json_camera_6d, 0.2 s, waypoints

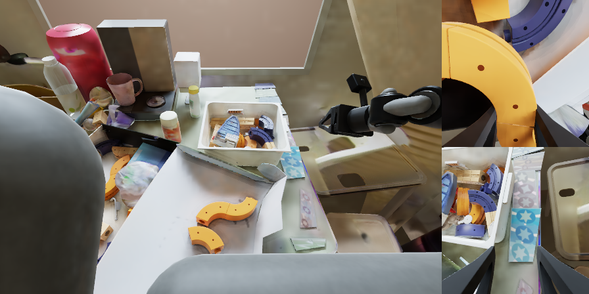R 296 -60 598, -25 3 97, 96 10 25, 41. L -311 257 435, 31 79 53, 92 -40 6, 33. Base. Camera 608, 1 -70 -71
{"right": {"position": [0.296, -0.060, 0.598], "rotation": [0.089, -0.995, 0.050, 0.963, 0.099, 0.249], "gripper": 0.041}, "left": {"position": [-0.311, 0.257, 0.435], "rotation": [-0.254, -0.466, 0.848, 0.916, -0.397, 0.056], "gripper": 0.033}, "base": [0.000, 0.000, 0.000]}

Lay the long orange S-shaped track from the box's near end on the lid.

{"right": {"position": [0.295, -0.060, 0.599], "rotation": [0.085, -0.994, 0.066, 0.964, 0.099, 0.248], "gripper": 0.042}, "left": {"position": [-0.272, 0.209, 0.427], "rotation": [-0.256, -0.500, 0.827, 0.935, -0.347, 0.080], "gripper": 0.028}, "base": [0.000, 0.000, 0.001]}
